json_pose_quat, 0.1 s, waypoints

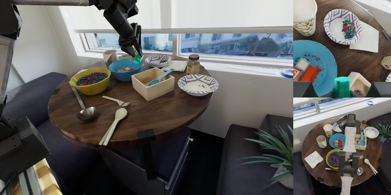R 526 -112 130, 59 6 -80, 43 -87 25, 28. Camera 137 -587 335, 54 62 -58, 70 -70 -10
{"arm": {"position": [0.526, -0.112, 0.130], "rotation": [0.050, 0.915, 0.253, 0.309], "gripper": 0.028}}

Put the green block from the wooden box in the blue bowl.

{"arm": {"position": [0.533, -0.020, 0.120], "rotation": [0.007, 0.957, 0.001, 0.289], "gripper": 0.000}}
